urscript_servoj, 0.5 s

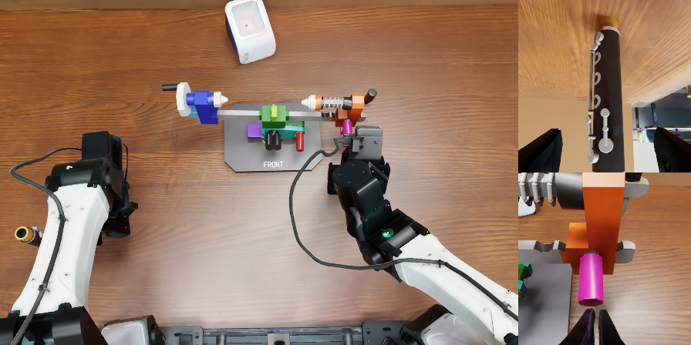R joints 32 76 31 7 31 18, 344 -136 130, 86 -7 -50, -5 -100 4, 4. L joints 7 82 53 -65 -45 84, 199 392 133, -13 70 -70, -98 -18 0, 60. Camera 49 44 896, 31 -1 -95, -2 -100 0
servoj([0.5600, 1.3195, 0.5364, 0.1273, 0.5445, 0.3138]) # right
rq_move(245) # right
servoj([0.1260, 1.4351, 0.9276, -1.1333, -0.7924, 1.4640]) # left
rq_move(98) # left

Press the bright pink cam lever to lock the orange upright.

servoj([0.5456, 1.3400, 0.5619, 0.1468, 0.5212, 0.3085]) # right
rq_move(246) # right
